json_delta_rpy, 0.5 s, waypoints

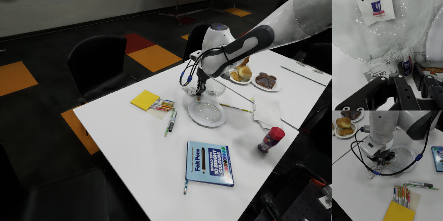R 715 -65 33, 7 -6 -100, -76 64 -10, 20. Camera 256 525 603, 54 -45 -71, -57 -82 9

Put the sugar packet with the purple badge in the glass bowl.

{"arm": {"position": {"x": -6.9, "y": -38.6, "z": 59.1}, "rotation": {"roll": 1.7, "pitch": 2.5, "yaw": -0.1}, "grip": 0.00}}
